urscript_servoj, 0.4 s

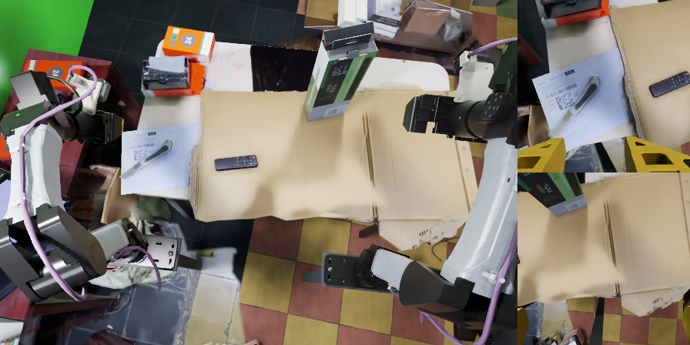R joints -13 78 97 -84 -6 -11, 274 -327 500, 44 1 -90, -2 -100 -2, 93. L joints 29 73 53 -49 25 31, 272 353 338, 49 -21 -85, -15 -98 15, 32. Camera -43 -13 1088, 29 2 -96, 10 -100 1
servoj([-0.2325, 1.3531, 1.6861, -1.4612, -0.1132, -0.1903]) # right
rq_move(0) # right
servoj([0.5093, 1.2736, 0.9295, -0.8604, 0.4335, 0.5366]) # left
rq_move(168) # left

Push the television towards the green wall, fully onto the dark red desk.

servoj([0.6284, 1.3478, 0.7545, -0.6481, 0.5649, 0.7186]) # left
rq_move(230) # left
